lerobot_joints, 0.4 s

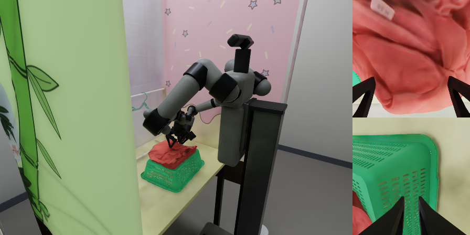R joints -25 42 -39 -77 82 60 -11, 394 -151 83, -1 64 -77, 2 -77 -64, 17. L joints -34 44 -68 -127 -66 -16 -84, 314 23 181, 18 6 -98, -7 100 5, 89. Camera -285 817 703, 56 -75 -34, -80 -60 0
{"right_j1.pos": -24.6, "right_j2.pos": 41.7, "right_j3.pos": -39.5, "right_j4.pos": -76.8, "right_j5.pos": 81.6, "right_j6.pos": 60.1, "right_j7.pos": -10.8, "right_grip.pos": 19, "left_j1.pos": -33.8, "left_j2.pos": 44.2, "left_j3.pos": -68.3, "left_j4.pos": -126.8, "left_j5.pos": -65.8, "left_j6.pos": -15.6, "left_j7.pos": -84.2, "left_grip.pos": 99}

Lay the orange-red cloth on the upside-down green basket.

{"right_j1.pos": -24.6, "right_j2.pos": 41.7, "right_j3.pos": -39.5, "right_j4.pos": -76.8, "right_j5.pos": 81.6, "right_j6.pos": 60.1, "right_j7.pos": -10.8, "right_grip.pos": 20, "left_j1.pos": -35.3, "left_j2.pos": 45.2, "left_j3.pos": -68.1, "left_j4.pos": -129.5, "left_j5.pos": -63.7, "left_j6.pos": -14.9, "left_j7.pos": -85.8, "left_grip.pos": 100}
